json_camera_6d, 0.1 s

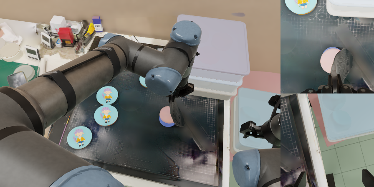R 387 153 743, 7 39 92, 91 35 -21, 88. L 113 16 825, 0 54 84, 99 11 -7, 10. Camera 875, 0 -53 -85
{"right": {"position": [0.387, 0.153, 0.743], "rotation": [0.401, -0.854, 0.331, 0.914, 0.345, -0.215], "gripper": 0.088}, "left": {"position": [0.113, 0.016, 0.825], "rotation": [0.127, -0.836, 0.534, 0.992, 0.108, -0.066], "gripper": 0.010}}

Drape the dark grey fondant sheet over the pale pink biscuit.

{"right": {"position": [0.387, 0.153, 0.743], "rotation": [0.401, -0.854, 0.331, 0.913, 0.346, -0.215], "gripper": 0.088}, "left": {"position": [0.093, 0.017, 0.835], "rotation": [0.126, -0.837, 0.533, 0.992, 0.107, -0.066], "gripper": 0.010}}
